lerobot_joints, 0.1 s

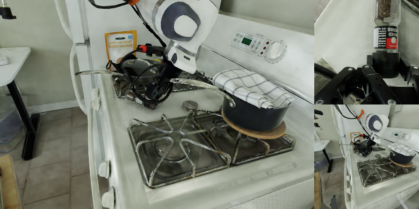R joints 11 26 -11 -99 18 103 64, 558 68 24, -37 22 -90, 89 35 -28, 43. Camera 229 -367 366, 54 65 -54, 79 -61 5
{"j1.pos": 10.9, "j2.pos": 26.5, "j3.pos": -11.0, "j4.pos": -99.3, "j5.pos": 17.8, "j6.pos": 103.1, "j7.pos": 64.1, "grip.pos": 50}

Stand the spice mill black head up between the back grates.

{"j1.pos": 10.8, "j2.pos": 26.5, "j3.pos": -11.0, "j4.pos": -99.3, "j5.pos": 17.9, "j6.pos": 103.1, "j7.pos": 64.1, "grip.pos": 3}
